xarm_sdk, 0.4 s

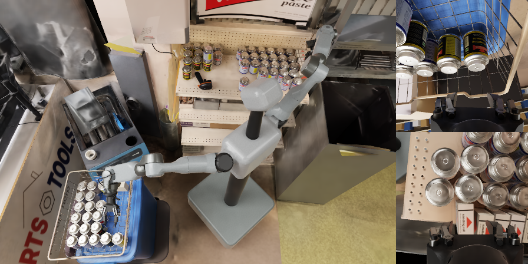R 157 -709 145, 8 -8 -99, 81 -58 12, 65. L 202 852 -96, -64 57 -52, -73 -65 18, 60. Camera -381 694 1503, 39 -33 -86, -65 -76 0
right.set_servo_cartesian([156.9, -709.2, 145.2, 173.4, 0.9, 54.2])
right.set_gripper_position(621)
left.set_servo_cartesian([201.7, 852.1, -96.2, 161.0, 56.8, -64.3])
left.set_gripper_position(573)

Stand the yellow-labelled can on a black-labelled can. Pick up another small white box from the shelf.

right.set_servo_cartesian([156.7, -709.3, 145.2, 173.4, 0.9, 54.2])
right.set_gripper_position(607)
left.set_servo_cartesian([190.7, 858.2, -96.3, 163.7, 58.7, -58.9])
left.set_gripper_position(584)
